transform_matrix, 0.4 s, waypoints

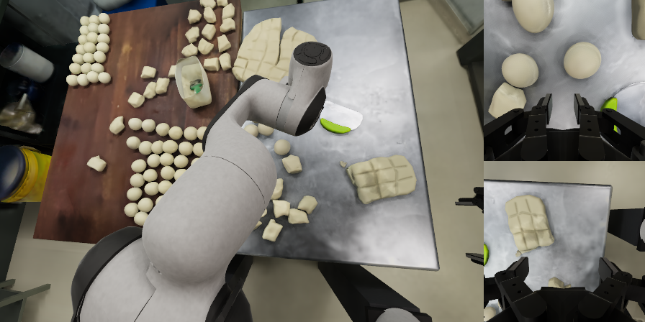R 336 -293 319, 2 1 -100, -100 -3 -2, 85. L 637 -28 104, -4 -5 -100, 82 -57 0, 28. Camera 368 54 763, 21 18 -96, 4 -98 -17
right matrix: 0.028 -0.999 0.021 0.336 -1.000 -0.028 0.006 -0.293 -0.005 -0.021 -1.000 0.319; gripper: 0.085
left matrix: 0.566 0.824 -0.038 0.637 0.822 -0.567 -0.050 -0.028 -0.063 -0.003 -0.998 0.104; gripper: 0.028

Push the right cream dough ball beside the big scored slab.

left matrix: 0.514 0.858 0.006 0.659 0.858 -0.514 0.012 -0.048 0.014 -0.001 -1.000 0.087
